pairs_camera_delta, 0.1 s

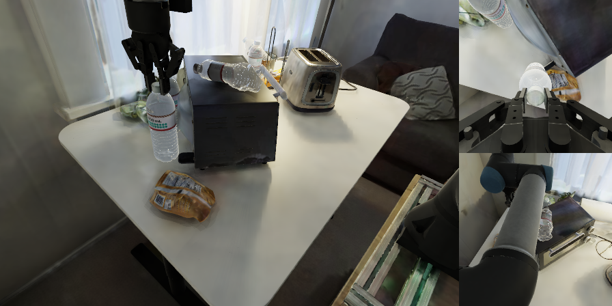R -152 -146 531, -5 78 62, 91 29 -29, 25. Camera 476, 6 -78 -62

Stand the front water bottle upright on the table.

position x=+44 y=+14 z=-68 rotation rx=+0.3 ry=-0.2 rz=+0.5 grip=-15
